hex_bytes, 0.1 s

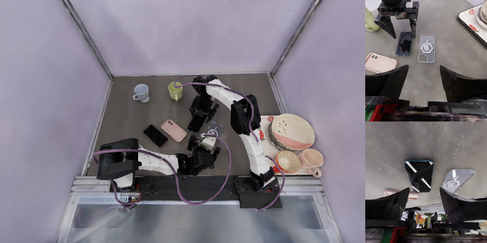R 71 809 471, -1 100 -4, 87 -1 -48, 88. L 84 764 287, 42 37 83, 88 5 -47, 89. Camera 857, -3 87 48, 100 4 0

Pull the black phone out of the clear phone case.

7EA82478D80D805808088800800800800800800007
